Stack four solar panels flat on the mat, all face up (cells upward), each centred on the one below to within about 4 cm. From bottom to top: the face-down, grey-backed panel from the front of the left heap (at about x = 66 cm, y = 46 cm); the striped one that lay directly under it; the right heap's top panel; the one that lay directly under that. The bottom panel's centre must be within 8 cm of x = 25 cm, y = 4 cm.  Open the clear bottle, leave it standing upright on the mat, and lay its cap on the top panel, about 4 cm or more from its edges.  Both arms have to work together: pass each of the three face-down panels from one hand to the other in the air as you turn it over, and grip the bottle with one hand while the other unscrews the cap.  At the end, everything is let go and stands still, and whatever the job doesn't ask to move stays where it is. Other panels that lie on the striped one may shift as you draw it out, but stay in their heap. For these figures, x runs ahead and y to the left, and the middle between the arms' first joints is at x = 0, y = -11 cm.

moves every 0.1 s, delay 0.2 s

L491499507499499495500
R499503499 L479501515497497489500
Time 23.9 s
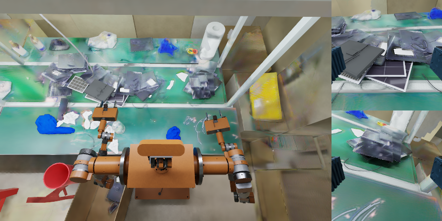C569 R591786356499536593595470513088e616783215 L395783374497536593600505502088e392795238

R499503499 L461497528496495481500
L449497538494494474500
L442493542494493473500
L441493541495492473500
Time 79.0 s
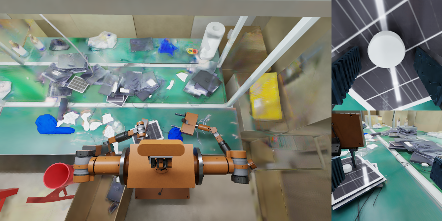C569 R517792342407518531531499595088e630788255 L460820322498600501482501402059e404790295

L502455500500500499507
L503464502501499499505
L503477501e526496502
L501489500e517499498
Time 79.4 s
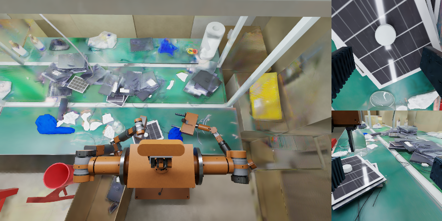C569 R517792342407518531531499595088e630788255 L461804321501600500482500402069e416790296

L502497500
hold
hold
hold
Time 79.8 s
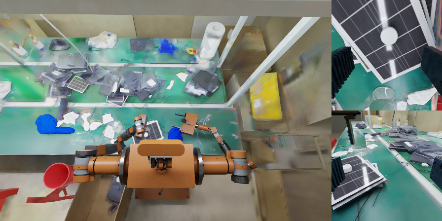C569 R517792342407518531531499595088e630788255 L461801322501600501483501401069e421789296

hold
hold
hold
hold
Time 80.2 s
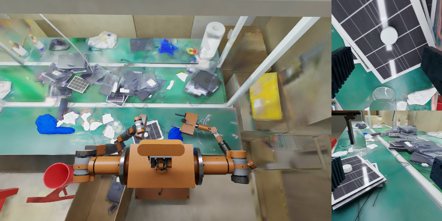C569 R517792342407518531531499595088e630788255 L461801322501600501483501401069e421789296

hold
hold
hold
hold
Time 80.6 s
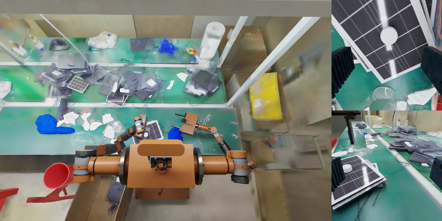C569 R517792342407518531531499595088e630788255 L461801322501600501483501401069e421789296

hold
hold
hold
hold
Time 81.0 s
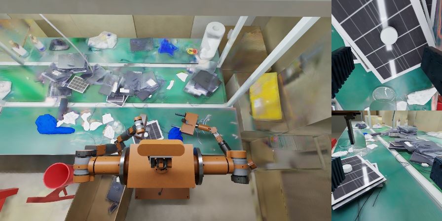C569 R517792342407518531531499595088e630788255 L461801322501600501483501401069e421789296

done
